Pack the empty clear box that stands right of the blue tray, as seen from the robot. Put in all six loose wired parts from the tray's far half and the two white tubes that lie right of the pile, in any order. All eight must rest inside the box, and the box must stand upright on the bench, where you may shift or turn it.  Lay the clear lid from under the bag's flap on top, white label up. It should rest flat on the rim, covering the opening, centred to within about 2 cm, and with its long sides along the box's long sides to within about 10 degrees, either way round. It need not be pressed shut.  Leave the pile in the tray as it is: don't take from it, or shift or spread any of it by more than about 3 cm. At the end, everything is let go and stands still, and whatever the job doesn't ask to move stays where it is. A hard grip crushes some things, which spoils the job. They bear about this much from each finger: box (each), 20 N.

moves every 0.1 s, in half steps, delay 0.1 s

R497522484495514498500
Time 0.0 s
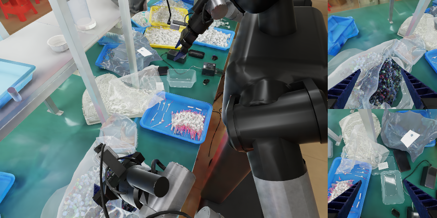C551 R514645457442582506511501599104e612606458 L457648308436561547561502580103e559619249

R493544468491530493500
R491562447482548488460
R488568440477564486460
R489568437474566485460
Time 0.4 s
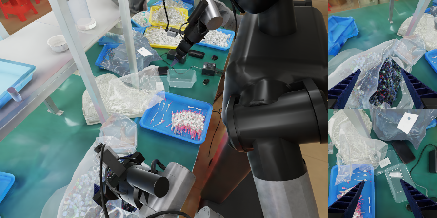C551 R513655451451586514542509590080e604613456 L457648308436561547561502580103e559619249

R489562444476568484460e418536480
R490560452476570484463e423524483
R492558456476568484479
R494560455476570484494
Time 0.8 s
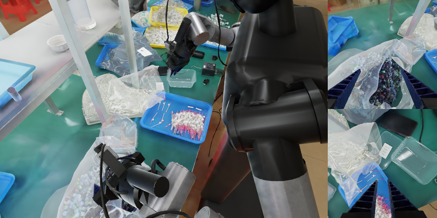C551 R511669440470593519583516554024e587622451 L457648308436561547561502580103e559619249

R491560454476570484500e445524462
R493564453475570482500e453514472
R491568458475570482500
R492582456476568484500
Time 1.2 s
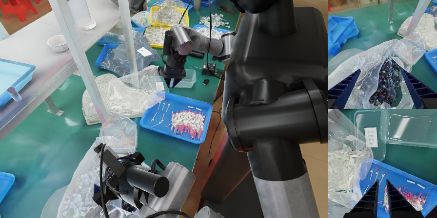C551 R510682431490599512599510500021e577628442 L457648308436561547561502580103e559619249

R493594457477568486500
R498582464485540489500e493508483
R501564476496514495500e498496505
R500532494
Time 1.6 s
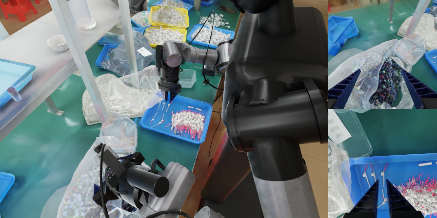C551 R508698422500600500593500463021e573632434 L457648308436561547561502580103e559619249

R502510499
hold
hold
R499504503
R500506504
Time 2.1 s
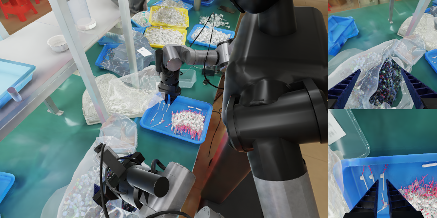C551 R508701422500600500593500463021e573632435 L457648308436561547561502580103e559619249

R502506504500498500500
R501508502e499490518
R503510501e498488520
R502506504
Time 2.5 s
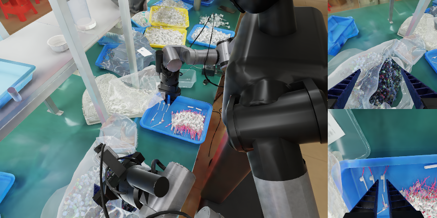C551 R508702422500600500593500463021e573631436 L457648308436561547561502580103e559619249

R502506499
R500508500
R500506500
R502506499e497492512
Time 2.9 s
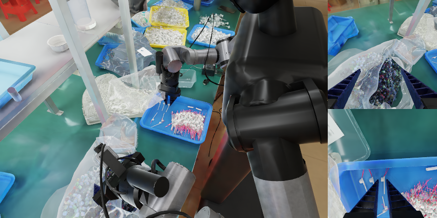C551 R508704422500600501593500463021e573630438 L457648308436561547561502580103e559619249

R501508497e497490514
R502506504
R500500500
hold
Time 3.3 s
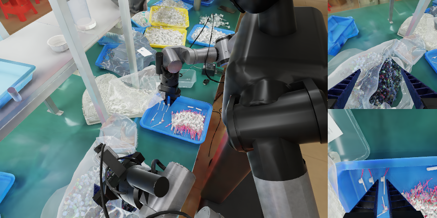C551 R508704422500600500593500464021e572629439 L457648308436561547561502580103e559619249

R502498499
R502498499
R501500502
R504500505500500500480
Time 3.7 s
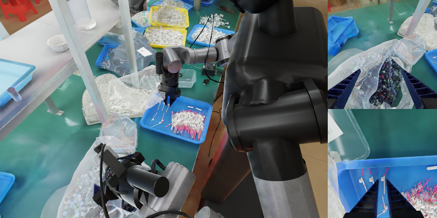C551 R508704422500600500593500463021e572629439 L457648308436561547561502580103e559619249

R505500507499500498480
R502500504497500499493
R501500502500500500493
R501500502500500500493
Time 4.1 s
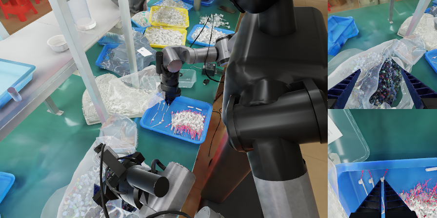C551 R509704422500600500593500464008e573629440 L457648308436561547561502580103e559619249

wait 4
R502476504
R502452506
R505428522501506502493
R512416534501514502493
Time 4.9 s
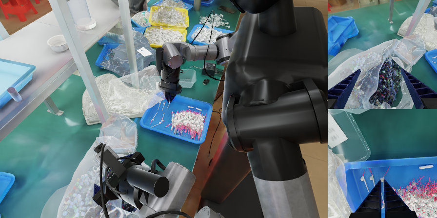C551 R510697424501600499593499463008e574627442 L457648308436561547561502580103e559619249

R525432565501536502493e535460557
R536454585501554502493e554458560
R544474599502564499493
R543482592500570500493
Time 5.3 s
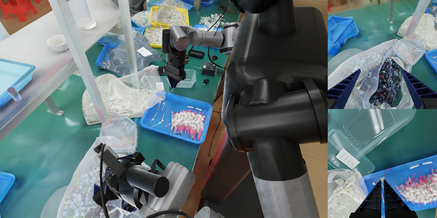C551 R515686436501600500581499441008e580621451 L457648308436561547561502580103e559619249

R546484598500572500493e563468530
R547482600500572500493e560460533
R542500595502556499493
R538518579500542500493
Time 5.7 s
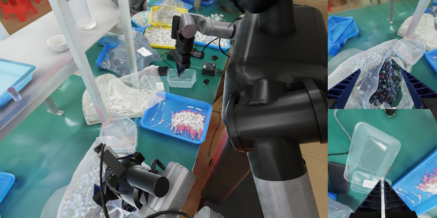C551 R525682458500600500535500406008e593615457 L457648308436561547561502580103e559619249

R530554555500524500493
R519580535500508500493e511508491
R514578512e500514489
R509562507
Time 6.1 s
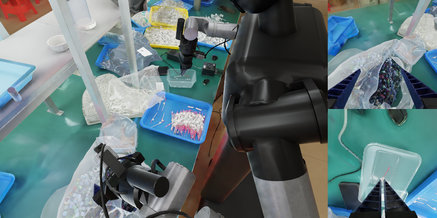C551 R530693469499600500521500402008e597615456 L457648308436561547561502580103e559619249

R503536501500500500514
R502514499500500500513
R499504498500500500509
hold
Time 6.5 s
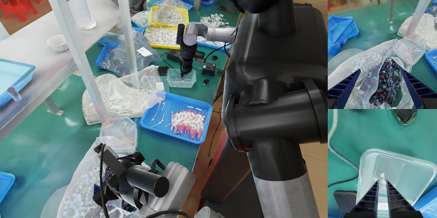C551 R530699470500600500521500402019e597617455 L457648308436561547561502580103e559619249

hold
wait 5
R499474498
R498446494
R488420488500490500500
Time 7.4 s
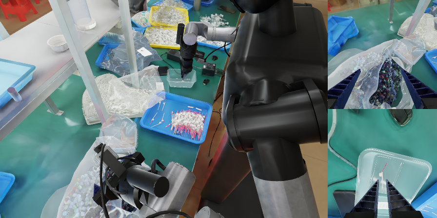C551 R530696469500600499521499402020e596616455 L457648308436561547561502580103e559619249

R483410475500480500500
R461434449501462502500
R449466426501446502500
R442494405500432500500
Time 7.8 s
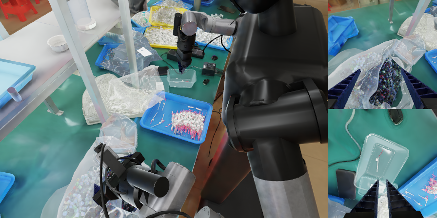C551 R525682461500600500540499408020e593613459 L457648308436561547561502580103e559619249

R438506400500424500500e427494503
R437514397500422500500e420494495
R438516400501424502500
R442542405500434500500
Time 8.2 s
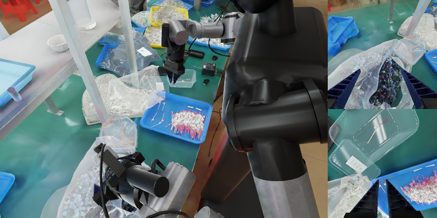C551 R514683444500600500578500437020e580613458 L457648308436561547561502580103e559619249

R447564416500444500500
R467562442499470498500
R480552469502494499500
R492528491
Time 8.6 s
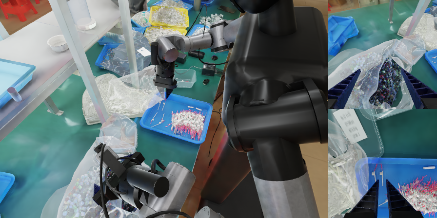C551 R503695426500600500596500472020e565618450 L457648308436561547561502580103e559619249

R500508494
hold
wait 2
R500522500
R500546500
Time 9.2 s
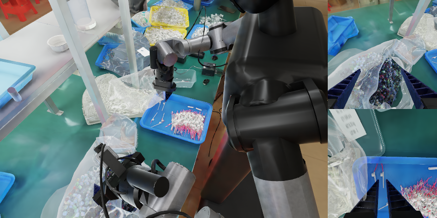C551 R502698425500600501596500472020e564619448 L457648308436561547561502580103e559619249

R506538498
R506518500
R502504499498500501481
R501502497497500499481
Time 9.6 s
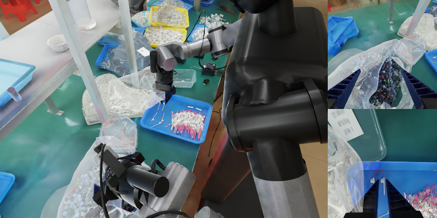C551 R502704425500600501596500471014e564620446 L457648308436561547561502580103e559619249

R502500499499500498493
R500500500500500500493
R501500497500500500493
hold
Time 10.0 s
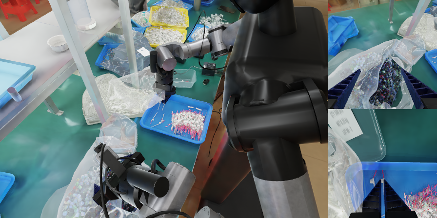C551 R502704425500600500596500471008e564620446 L457648308436561547561502580103e559619249

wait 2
R501476502
R504452505
R510426524501510502493
R519414535501518502493
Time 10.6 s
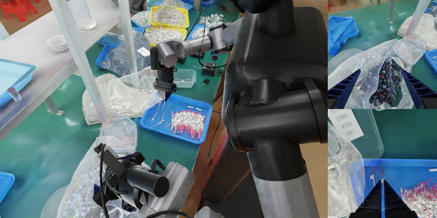C551 R504697426501600500595499470008e566619449 L457648308436561547561502580103e559619249

R537434561501540502493
R549456575500562500493
R558474582499570498493
R555482579500570500493e574472532
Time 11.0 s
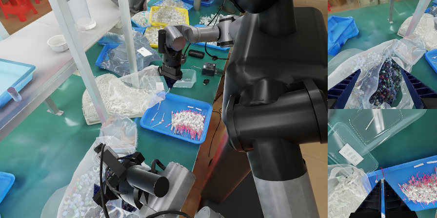C551 R512685438501600500579499439008e577614456 L457648308436561547561502580103e559619249

R558486580500572500493e575468529
R557484582503572501493
R553498580501562502493
R551514574500550500493
